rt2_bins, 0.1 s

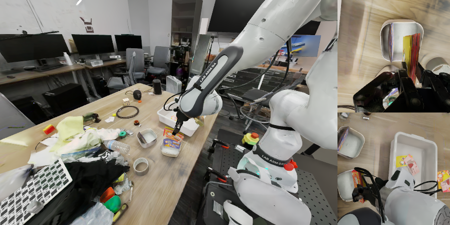R 457 74 175, 25 17 -95, -25 96 11, 17. Camera 276 507 657, 37 -72 -59, -87 -48 3

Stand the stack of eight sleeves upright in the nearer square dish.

0 128 128 128 128 129 128 255
